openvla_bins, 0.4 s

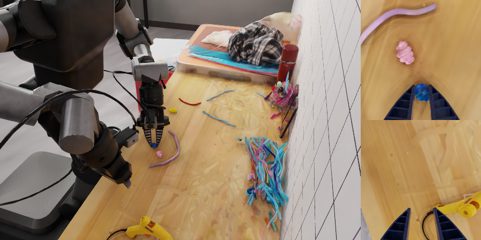R -158 175 877, 20 58 79, 81 35 -46, 29. L -101 89 1228, 3 95 30, -100 5 -6, 17. Camera 831, -1 -80 -61

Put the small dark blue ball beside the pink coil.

128 128 128 128 128 128 71 128 127 128 128 128 128 106
